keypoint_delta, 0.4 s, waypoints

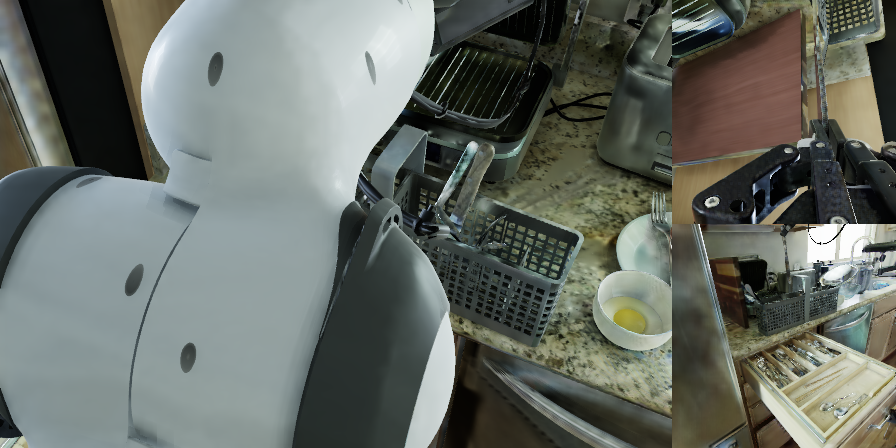R 29 473 775, -36 76 54, -81 3 -59, 7. Camera 871, 0 74 68, 100 0 0

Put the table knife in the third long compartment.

R494514481496500496506500504
